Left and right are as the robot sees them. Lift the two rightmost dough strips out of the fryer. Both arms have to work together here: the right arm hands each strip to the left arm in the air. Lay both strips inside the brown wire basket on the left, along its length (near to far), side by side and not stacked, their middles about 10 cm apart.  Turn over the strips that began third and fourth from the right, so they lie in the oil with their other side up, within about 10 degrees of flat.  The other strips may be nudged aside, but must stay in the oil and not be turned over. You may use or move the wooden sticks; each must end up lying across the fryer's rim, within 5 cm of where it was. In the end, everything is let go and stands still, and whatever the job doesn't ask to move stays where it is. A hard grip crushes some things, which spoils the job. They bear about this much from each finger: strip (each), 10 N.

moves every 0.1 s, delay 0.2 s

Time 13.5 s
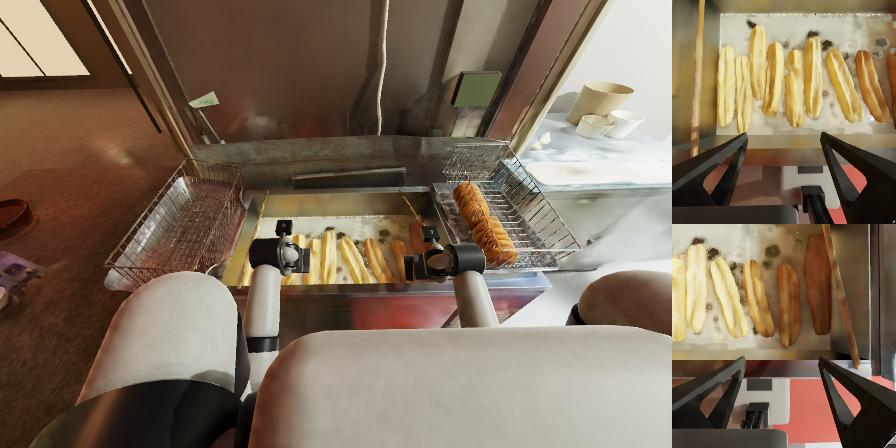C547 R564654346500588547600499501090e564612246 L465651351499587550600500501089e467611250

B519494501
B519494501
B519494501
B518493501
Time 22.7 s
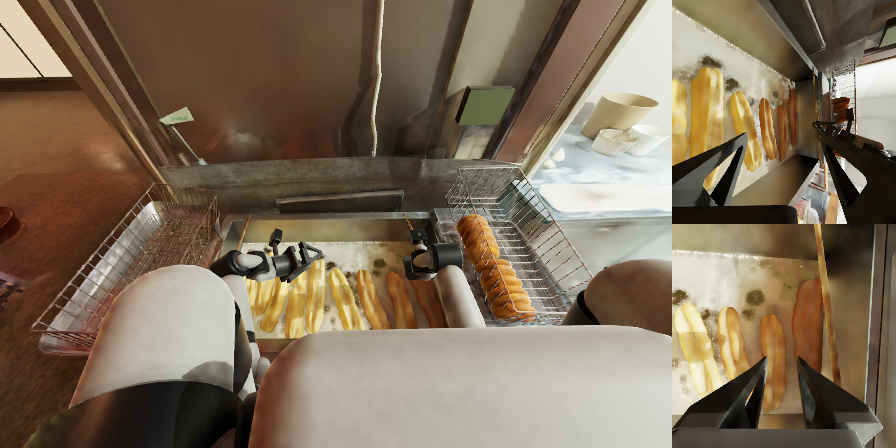C547 R558670355503590543600495503041e559614256 L479653356572548550555417501089e462613258

R494528490500500502513 L504498503501499488500
R496522492500500502518 L503497503501499489500e488497502
R497519493500500502517 L503498502500499490500e487496502
R498517494500500501509 L502501501499500493500
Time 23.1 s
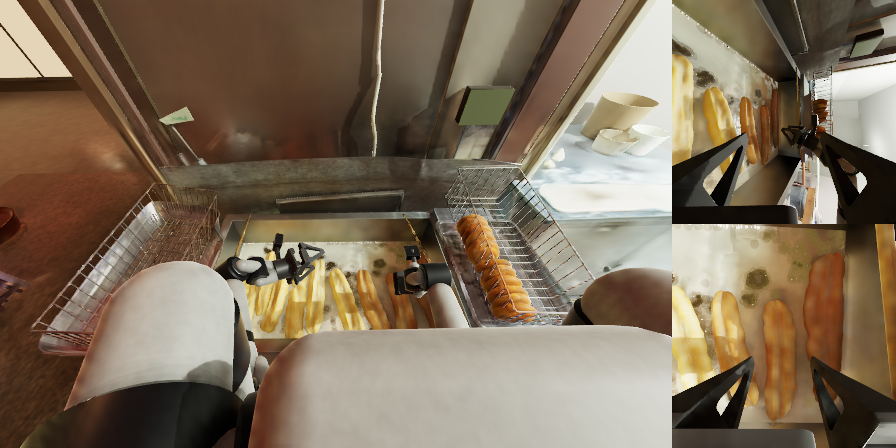C547 R554683350501591542600498503073e555615253 L482653357581532550537407500089e461612259

R498514495 L503500502500500493500
R499509496 L502498502501500495500
R499504498 L504498502501500492500
L507497502501500488500
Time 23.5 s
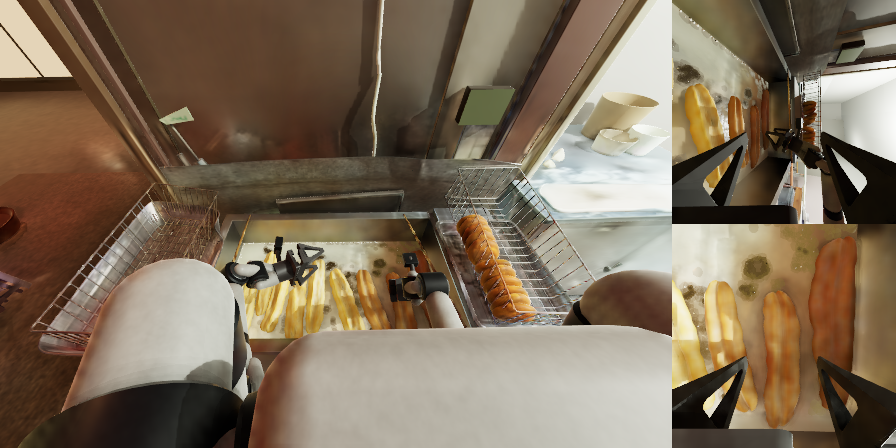C547 R553689348500591542600499503086e555615252 L483653357583524550527404501089e458611260

L506499502500500488500
L505498503500500488500e490494509
L505497503500500487500
Re494500500 L504498502500500489500
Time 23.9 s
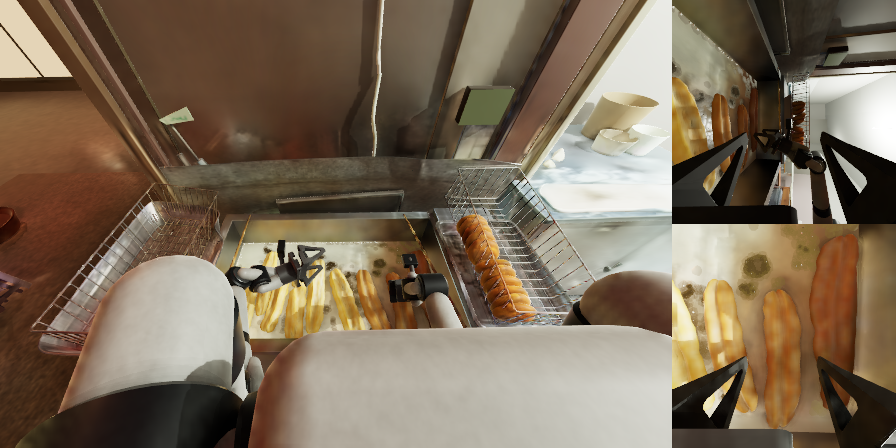C547 R553689348500591542600499503086e555615251 L486653357586513550514401501089e457611262

Re494500500 L500499502500500495500
L500498502
L498498502
L499499501
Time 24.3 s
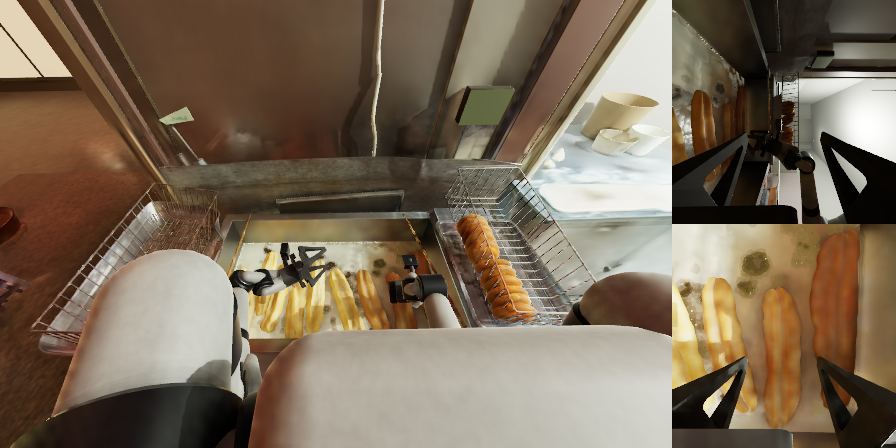C547 R553690347500591542600499503086e553615251 L488653358587501550500400501089e454609265

L499499501
hold
hold
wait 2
R501511501
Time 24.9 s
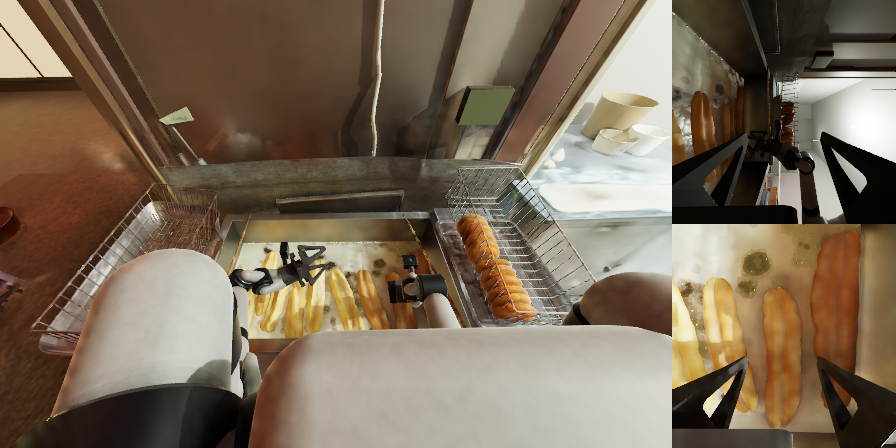C547 R553690347499591542600499503086e553615251 L488652358587501550500400501089e454609265

R501522502
R502530501
R501528503
R502517507
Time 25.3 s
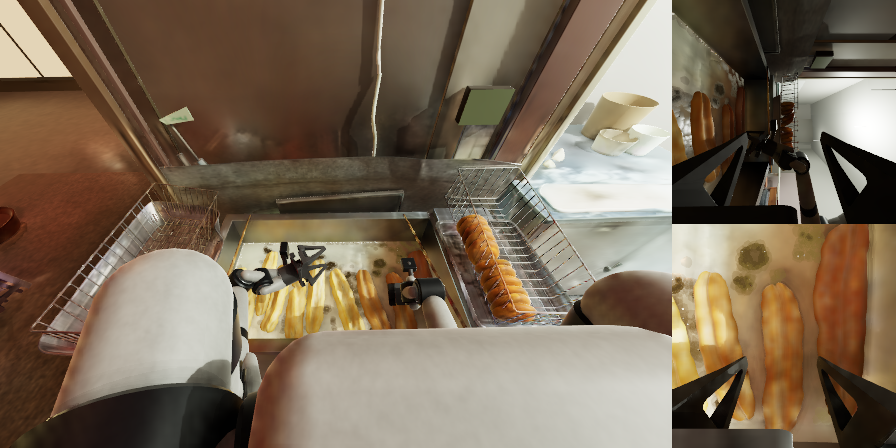C547 R553694347499591542600499503086e553615252 L488652358587500550500400501089e454609265

R501512508
R501513506
R501513505
R501508503
